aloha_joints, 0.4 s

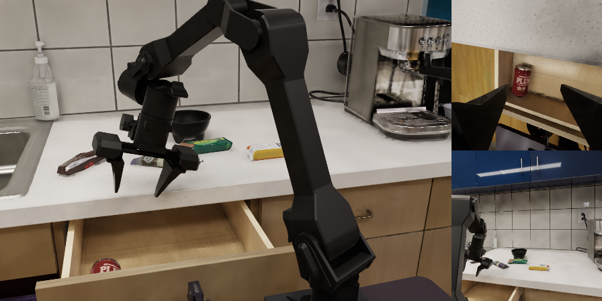R joints 27 113 85 -54 -15 21, 334 226 219, 0 30 -95, 14 -94 -30, 72. Camera -437 253 572, 91 -23 -35, -24 -97 0
[0.480, 1.978, 1.484, -0.935, -0.270, 0.359, 0.84]

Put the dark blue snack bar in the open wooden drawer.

[0.293, 2.196, 1.950, -1.143, -0.263, -0.396, 0.76]
